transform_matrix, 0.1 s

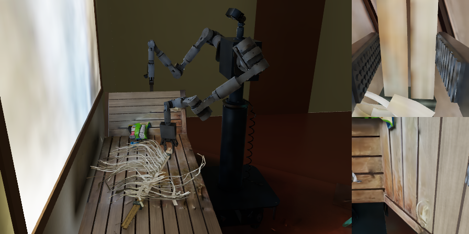R 461 -422 323, 2 -2 -100, -2 -100 2, 81. L 367 2 33, -6 -16 -98, -94 34 0, 43. Camera 509 1777 909, -10 -93 -34, -99 10 0
right matrix: 1.000 -0.022 0.021 0.461 -0.022 -0.999 -0.025 -0.422 0.022 0.024 -0.999 0.323; gripper: 0.081
left matrix: -0.338 -0.939 -0.058 0.367 -0.925 0.343 -0.163 0.002 0.173 -0.001 -0.985 0.033; gripper: 0.043

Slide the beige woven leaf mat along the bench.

right matrix: 0.999 -0.023 0.022 0.461 -0.023 -0.999 -0.024 -0.419 0.022 0.023 -0.999 0.324
left matrix: -0.336 -0.940 -0.062 0.367 -0.926 0.341 -0.161 0.018 0.172 0.003 -0.985 0.032; gripper: 0.000
